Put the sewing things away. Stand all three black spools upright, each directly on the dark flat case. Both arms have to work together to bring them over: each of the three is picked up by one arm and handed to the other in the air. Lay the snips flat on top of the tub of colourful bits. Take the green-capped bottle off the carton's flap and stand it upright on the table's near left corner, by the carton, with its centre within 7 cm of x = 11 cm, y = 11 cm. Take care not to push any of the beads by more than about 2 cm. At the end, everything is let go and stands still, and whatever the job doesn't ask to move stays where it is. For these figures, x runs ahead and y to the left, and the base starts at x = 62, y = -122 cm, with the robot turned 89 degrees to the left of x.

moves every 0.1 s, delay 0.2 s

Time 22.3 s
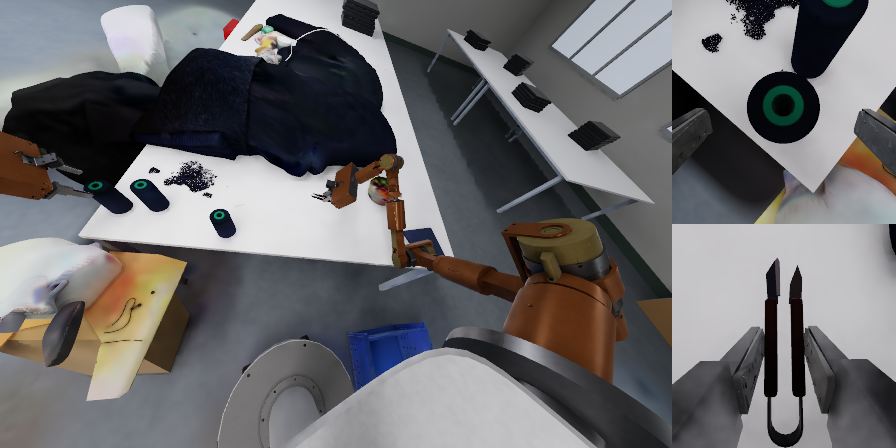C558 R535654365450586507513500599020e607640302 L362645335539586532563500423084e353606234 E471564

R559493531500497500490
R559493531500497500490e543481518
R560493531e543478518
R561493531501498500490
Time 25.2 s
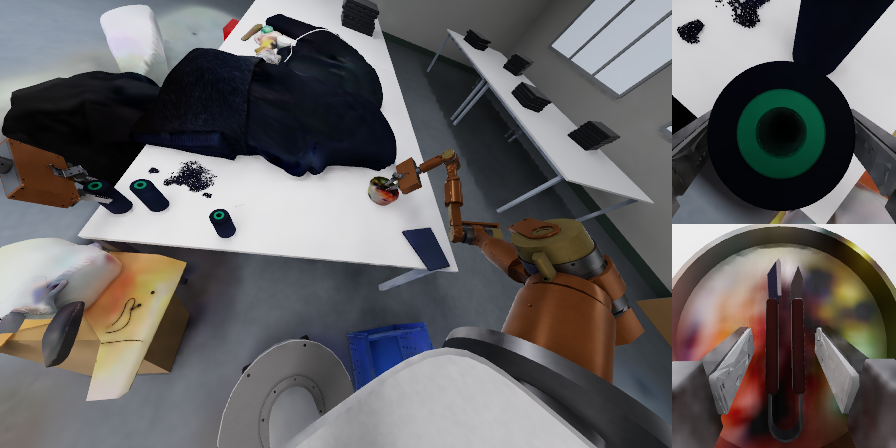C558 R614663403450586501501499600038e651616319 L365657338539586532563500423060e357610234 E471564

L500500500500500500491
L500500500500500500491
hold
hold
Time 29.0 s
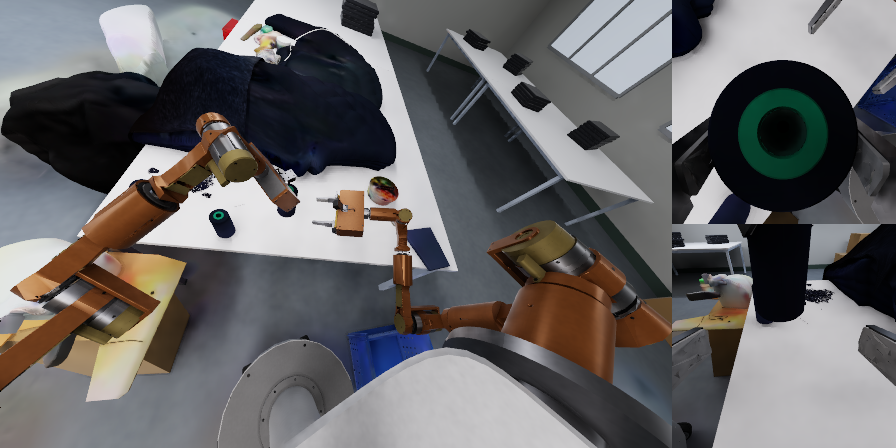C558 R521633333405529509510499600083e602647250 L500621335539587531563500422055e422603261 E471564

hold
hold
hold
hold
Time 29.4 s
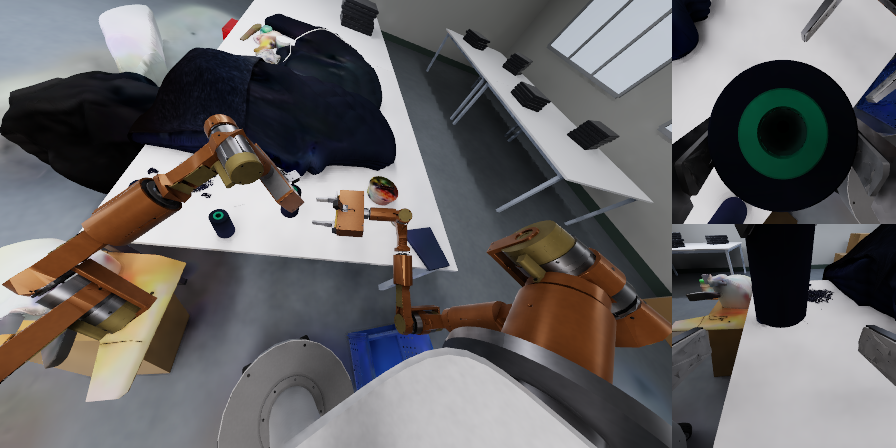C558 R521633333405529509510499600083e602647250 L502621335539587531563500422055e421601262 E471564

R493499500
R486498500
R477498500
R471498501
R469498501e490501507
R470499502e493501508
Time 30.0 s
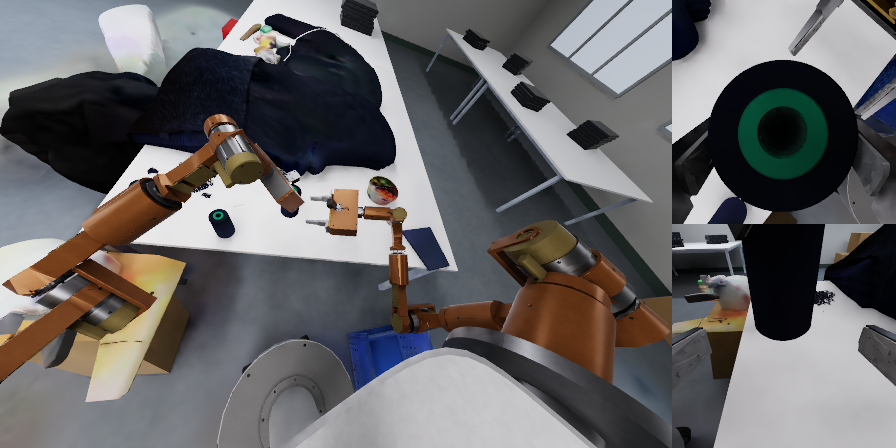C558 R514633333405530509510500600083e599647251 L502621335539587531563499422055e421601262 E471564

R476500502
R482499502
R486499501
R489499501e501501505
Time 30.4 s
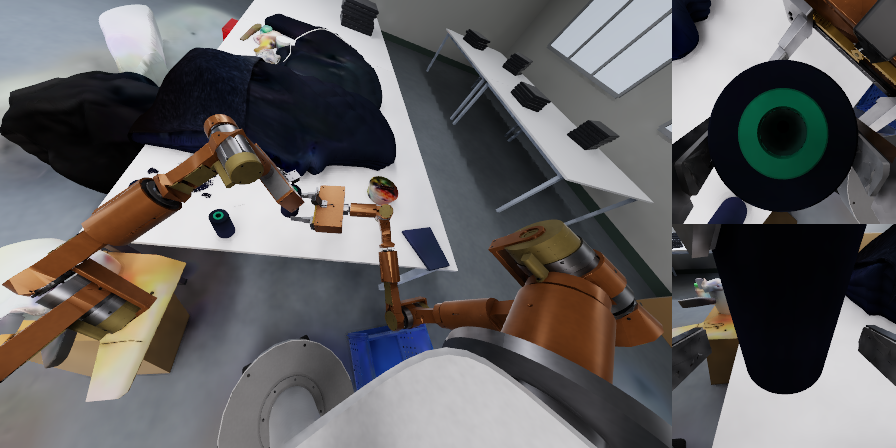C558 R503633334405529509510500600083e595647254 L502621335539587531563499422055e421601262 E471564

R494500501500500500465e505501505
R498500500501500500465
R500500500500500500484
R500500500500500500492
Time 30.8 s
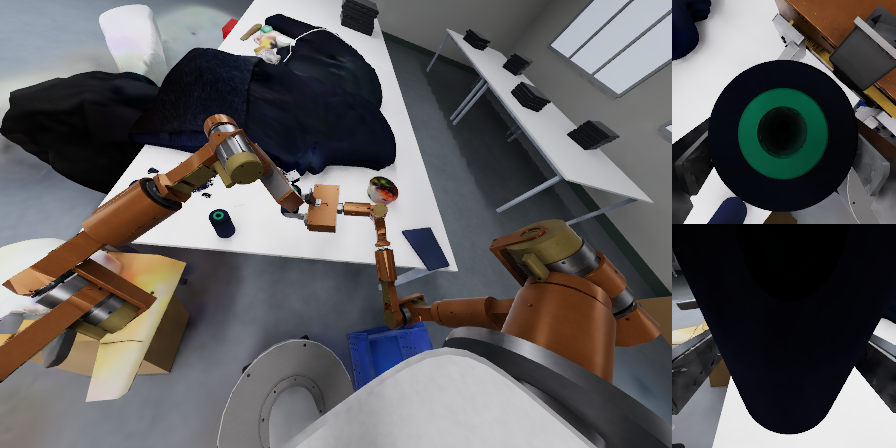C558 R499633334405530509510500600061e594647255 L502621335539587531563499422055e421601262 E471564

R500499500500500500492
R500500500500500500492
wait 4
L499500500500501500514
L500500500500501500514
L500500500500500500505
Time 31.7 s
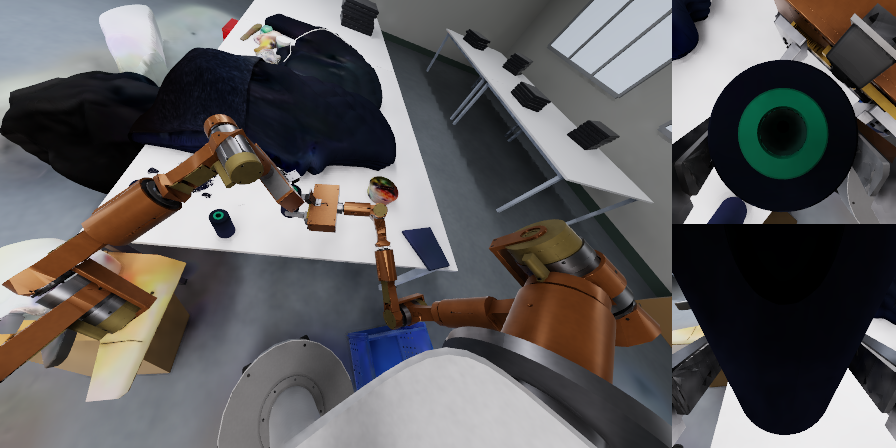C558 R499633334405529510510500599057e594647255 L502621335539587531563499422055e421601262 E471564

hold
hold
hold
L497494497500500500516
L494487495500500500516
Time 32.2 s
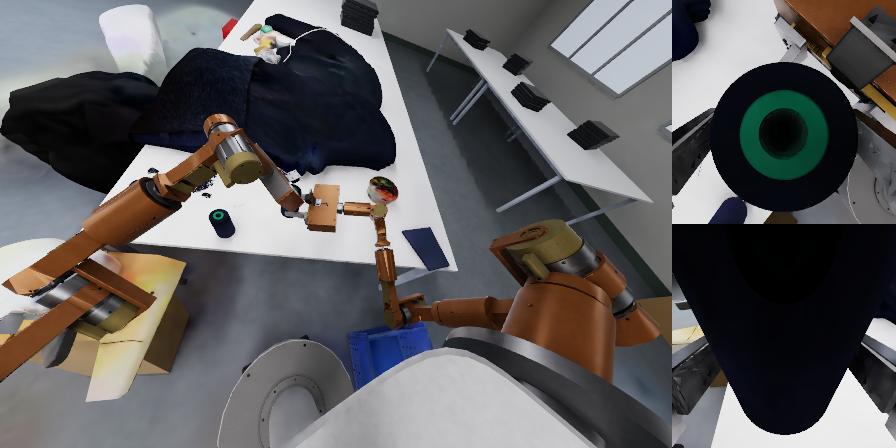C558 R499633334405530510510500600057e594647255 L502621335539587531563499422069e421601263 E471564

L486480492
L479476490e473488508
R508500499e513501501 L469484489e463494504
R516500499500501500490e519501498 L459494489
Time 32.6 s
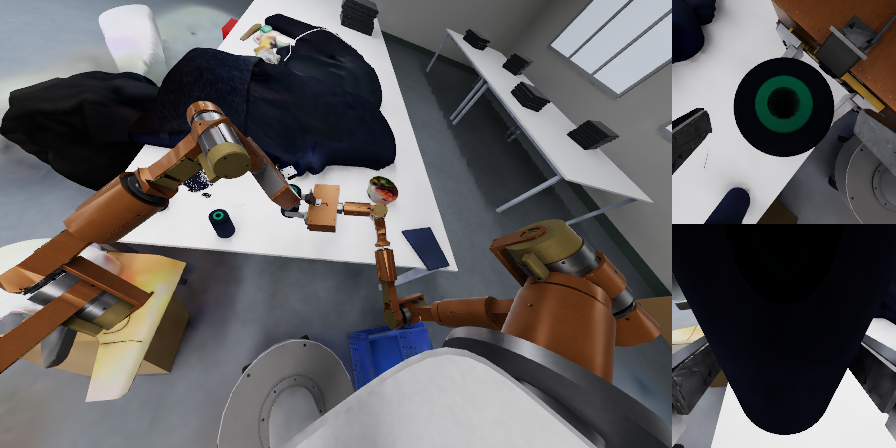C558 R499633334405530510510500600057e594647255 L499615332540586531562499422084e417600263 E471564

R529501498500503500490 L452509489
R537500498500504500490 L447519490
R549502498500506500490 L442524490
R558503499500507500490 L442524489
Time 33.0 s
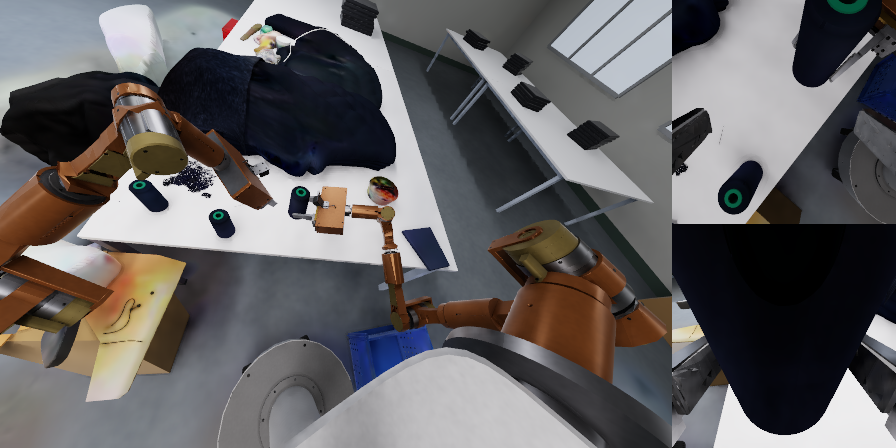C558 R508632333405529512512500599057e602647252 L481613328540586532562500422084e402602261 E471564

R564505500500509500490 L443526489
R567505502500510500490 L443528490
R568506504499512499490e540484465 L454532493
R567507505499513499490e536482465 L466537496
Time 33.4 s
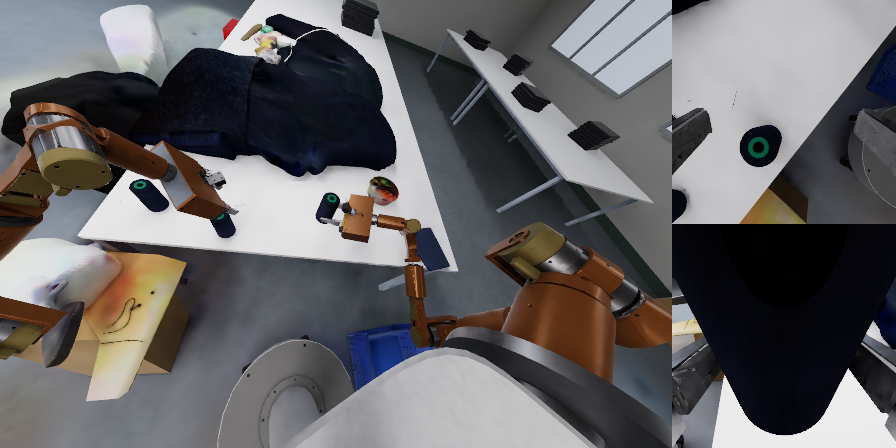C558 R532634333407529523524500597057e615644240 L457624324539587531562500422084e385611250 E471564

R567507505500513500490 L483536499e495518477
R566507505500513500490 L495534502e504516484
R567507505499514500490 L502526502
R567507506499514500490 L503519502
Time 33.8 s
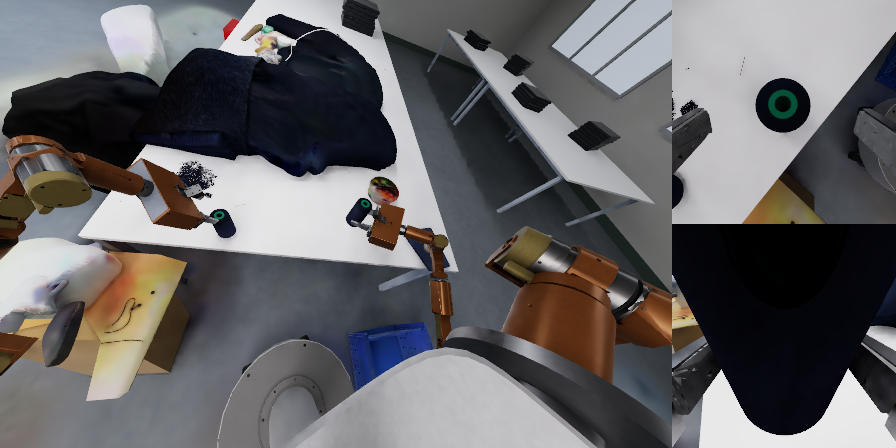C558 R561636336413529540541499591057e628637226 L445638323539587531563500422084e377618240 E471564

R566507506500514500490e516481475 L501509501
R567506505500514500490e516481477 L500502500
R568506505500513500490
R567507505500513500490
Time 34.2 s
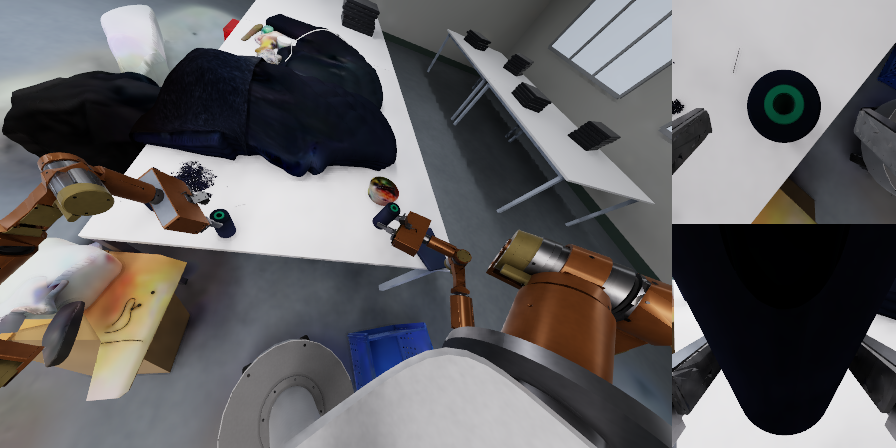C558 R586638338422529555557499582057e633630215 L445645324539587531563500422084e378620237 E471564

R566507505499512500490
R567506505499512500490
R566506506500510500490
R564507505500508500490
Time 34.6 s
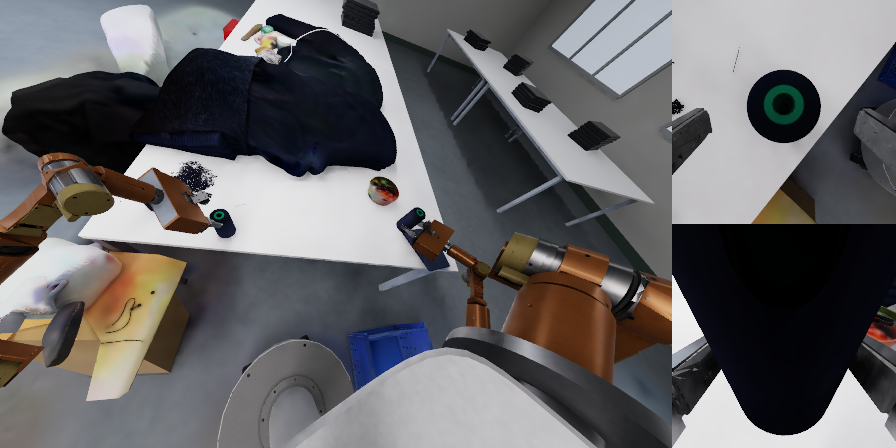C558 R618641340435529570574500568057e638625210 L445645324539587531563500422084e378620237 E471564

R556508505500506500490
R548510504500505500490
R532515503500503500490
R519520502500502500490
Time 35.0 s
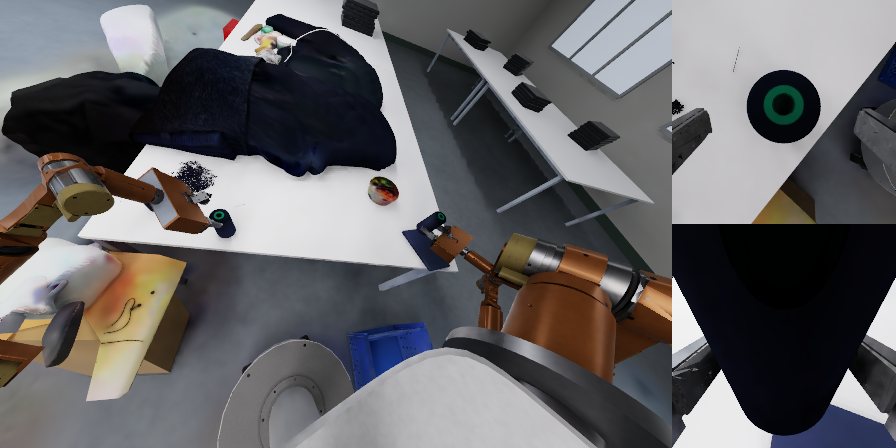C558 R644645343444529577581500559057e643624213 L445645324539587531563500422084e378620237 E471564

R508526501
R502530501
R500525501
R500518500
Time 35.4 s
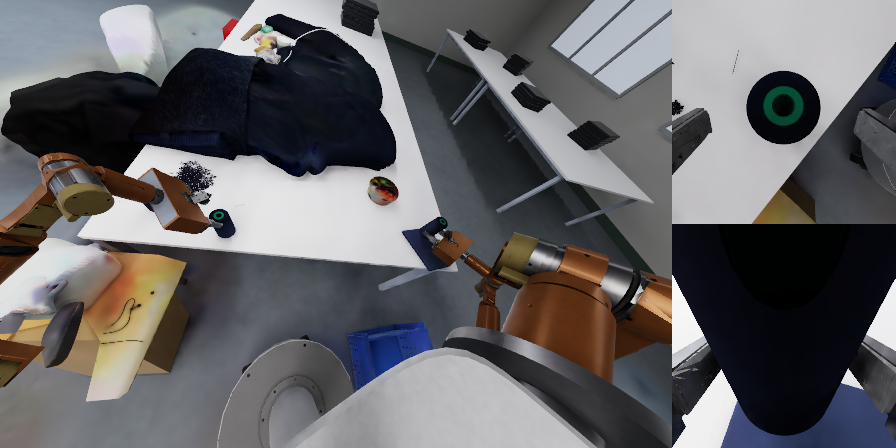C558 R652654343446530579583500556057e644626216 L445645324539587531563500422084e378620237 E471564

R499513500
R499510500
R500505500
hold
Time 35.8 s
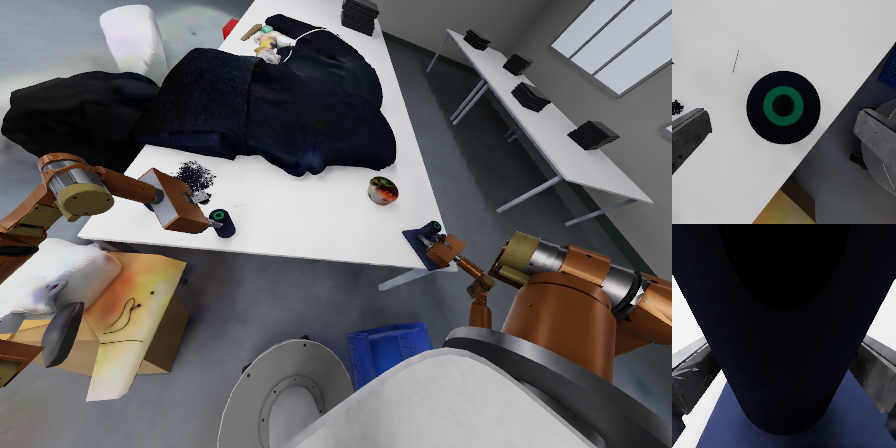C558 R652661343446529579583500556057e642628218 L445645324539587531563500422084e378620237 E471564

hold
hold
R500500500500500500519 L503505503
R500500500500500500519 L506511505
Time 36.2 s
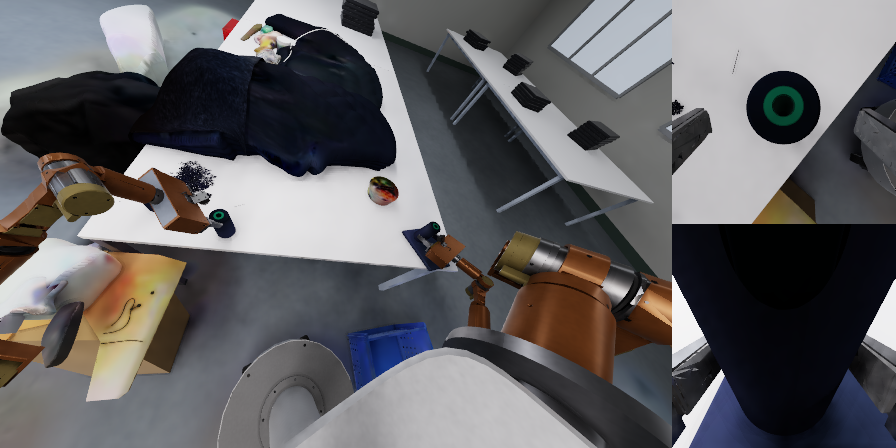C558 R652663343446530579583500556057e642628218 L445645324539587531563500422084e378620237 E471564

R503495495500500500507 L505514504
R507490490500499500500 L504514503
R513483482500497500500 L504515502
R516478477500497500500 L503515502
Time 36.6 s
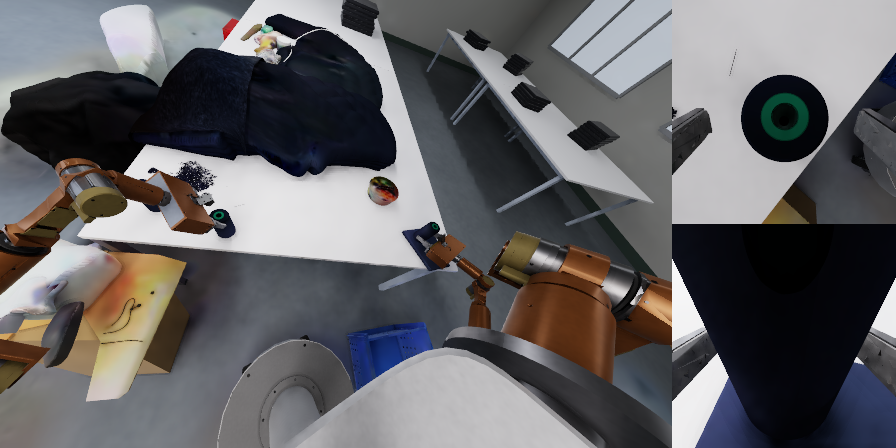C558 R651662343446529579582500557076e642628218 L447648325539587531563500422084e379621237 E471564

R514470474500495499500 L503514502
R511464472500493499500 L503513502
R498466481500492500500 L502507501500500500462
R485468490500491500500 L500502500500500500462
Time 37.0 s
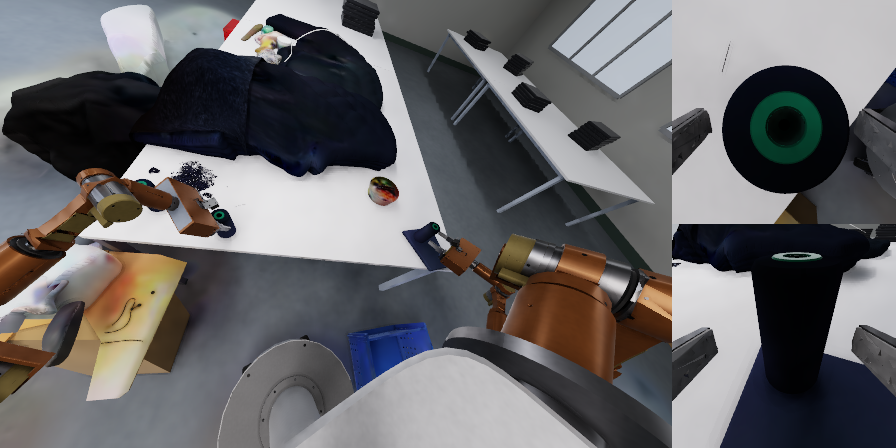C558 R657650332440529575578500562076e648621212 L448655326539587531563500422084e381623236 E471564

R466474497500489500508 L500500500500500500481
R453480500500487500508 L500500500500500500490
R442488501500487500500 L500500500500500500490
R437493501500488500500 L500500500500500500490
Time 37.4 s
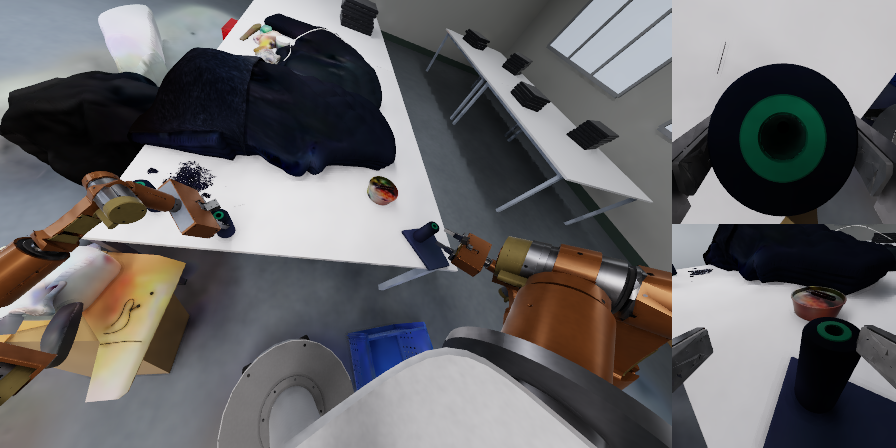C558 R648638328430529565568500573082e653616210 L449656326539587531563500422057e381623235 E471564

R434496501500488500500 L500491500
R434498502500487500500e491516515 L500483500
R434499502500486500500e492518521 L501470500
R433498502501485500500 L501461501
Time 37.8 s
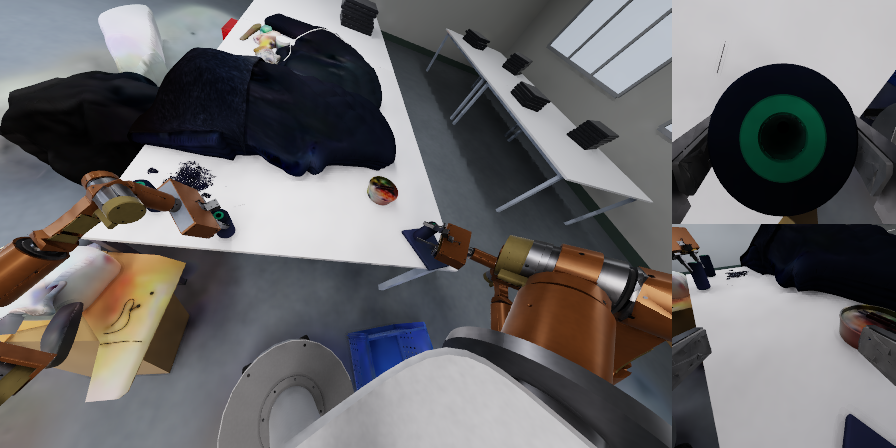C558 R621635328419529551553500585083e652619213 L449655326539587531563500422057e381623236 E471564

R433498501501486500500 L508450503
R434498502500487500500 L516444504
R434498502500487500500 L533449507e527480531
R434498502501487500500 L545459509e537481531
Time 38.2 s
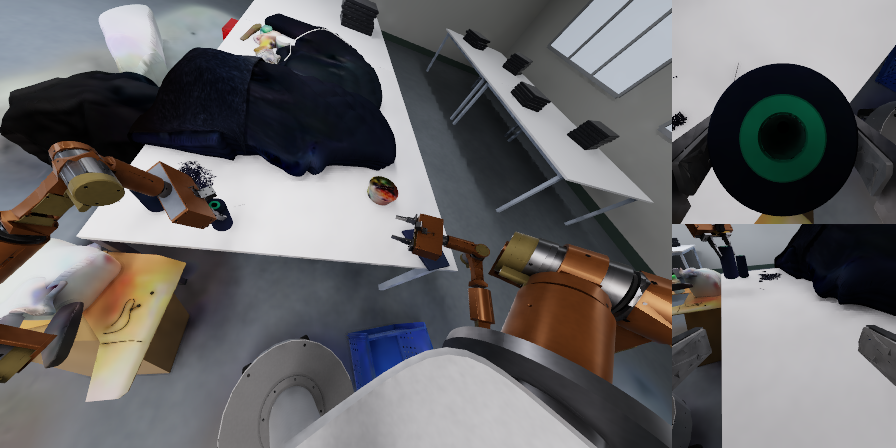C558 R592634329410529533534500594083e649627223 L451638326538587531563499422057e383617243 E471564

R434497502501489500500 L558474511
R434497502500491500500 L564485513
R434498503500492500500 L564492511
R434498504501493500500 L561494511
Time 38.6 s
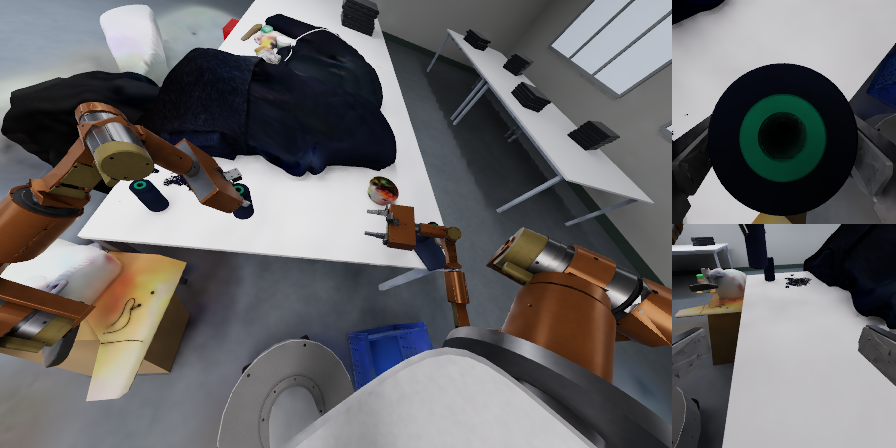C558 R564634329406529517518501598083e643635237 L471623330539587531563500422057e398609256 E471564

R438498504501496500500 L552497509
R442498505 L543497507
R451498504 L530498505
R460498504 L521497503e504486509
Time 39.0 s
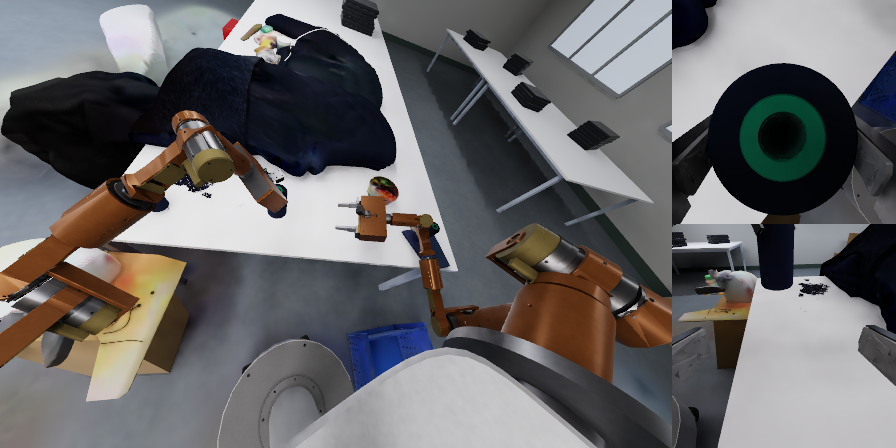C558 R538634331405530509510499600083e631643249 L494622334539587531563499422057e414603262 E471564

R473499503 L510499502e494487508
R481499502e492502507 L501498502
R490500501e498501504
R497500500
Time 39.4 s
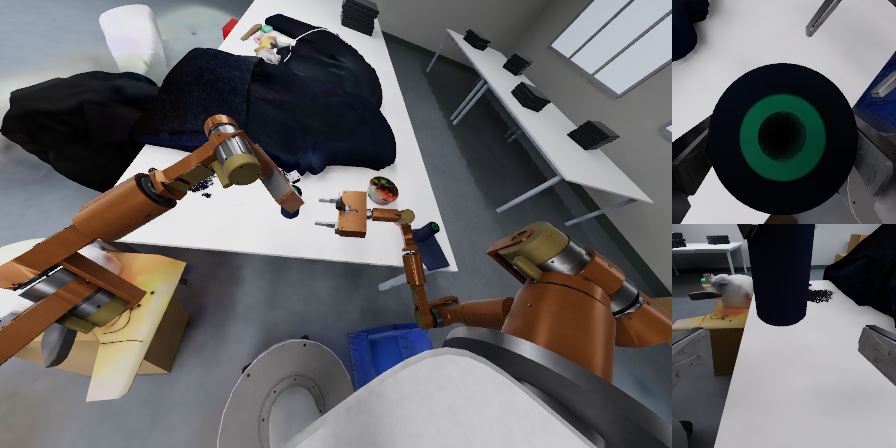C558 R523633332405529509510499600083e621646254 L502621335539587531562499422057e418598264 E471564

hold
hold
R494500500
R487500501
R478500502
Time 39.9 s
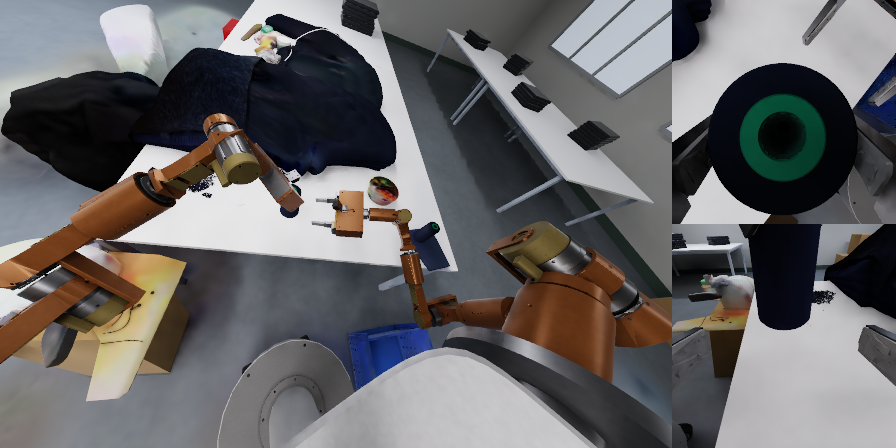C558 R521633332405529509509500600083e621646255 L502621335539587531563499422057e418598264 E471564

R472499502
R470499503
R471499503
R476499502
